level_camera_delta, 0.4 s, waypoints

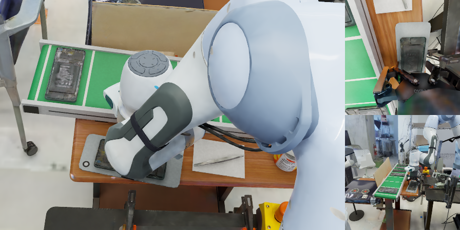R 41 882 467, 0 100 0, -14 0 -99, 88. Camera 893, 13 82 56, 99 -15 0

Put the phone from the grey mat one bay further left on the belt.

R500500500500500500497
